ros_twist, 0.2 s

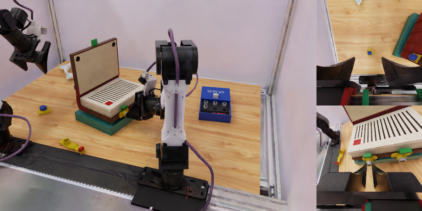R 229 -80 72, 22 95 -23, 93 -28 -26, 16. L 257 327 186, 58 -1 -82, -1 -100 0, 89. Camera -556 -440 623, 81 26 -52, 30 -95 0

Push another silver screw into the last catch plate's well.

right_twist: {linear: {x: 0.002, y: 0.007, z: 0.001}, angular: {x: 0.00, y: 0.00, z: 0.00}}
right_gripper: {position: 0.000}
left_twist: {linear: {x: 0.000, y: 0.000, z: 0.000}, angular: {x: 0.00, y: 0.00, z: 0.00}}
left_gripper: {position: 0.090}
